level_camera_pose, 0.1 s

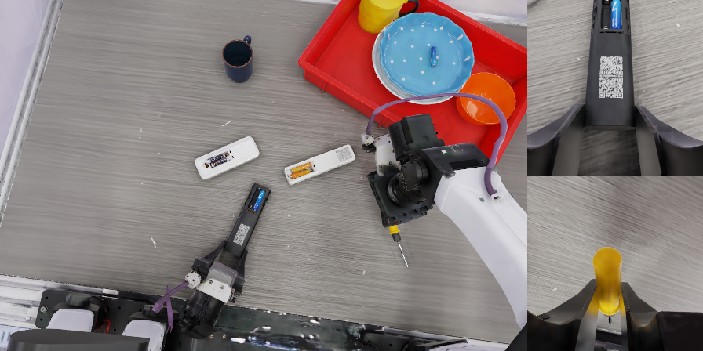R 247 705 74, -2 100 -3, 95 3 31, 15. L -57 738 14, 40 21 89, 91 0 -41, 40. Camera 756, 0 98 22, 100 0 0
R562676269498600497595503531015 L486685253540521589591500459040

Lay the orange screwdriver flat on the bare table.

R551670270481597514590512542000 L486685253540521589591500459026
